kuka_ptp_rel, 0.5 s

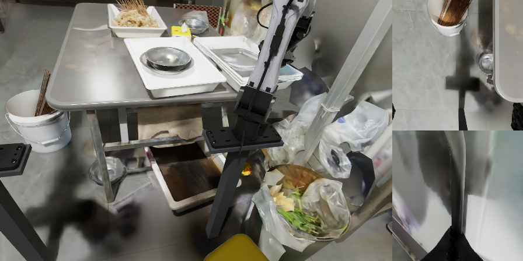R joints -43 95 54 -28 -27 42, 309 -495 72, 55 9 -83, -82 -14 -56, 3. L joints 13 78 98 -83 6 11, 279 357 313, 46 0 -89, 0 -100 0, 94. Camera -414 -17 427, 72 -27 -64, -25 -96 12

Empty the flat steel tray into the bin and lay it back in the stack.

R: PTP_REL {A1 -0.06, A2 0.01, A3 -0.02, A4 0.03, A5 -0.23, A6 -0.25}
R: GRIP(0.0)
